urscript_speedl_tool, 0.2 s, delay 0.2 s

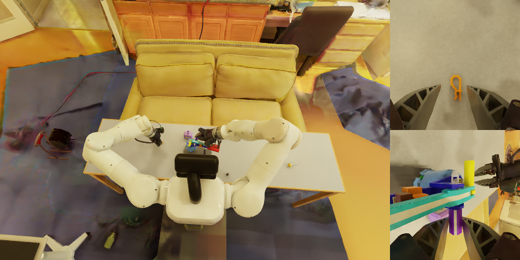R 17 1124 579, -68 70 22, -67 -71 21, 14. L -246 1255 610, 23 97 11, 41 0 -91, 35. Camera 1500, 0 87 49, 100 0 0

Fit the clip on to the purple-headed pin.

speedl(in_tool([0.000, 0.000, 0.000, 0.00, 0.00, 0.00]), a=5) # right
rq_move(255) # right
speedl(in_tool([0.006, -0.001, 0.030, 0.00, 0.00, 0.00]), a=5) # left
rq_move(154) # left
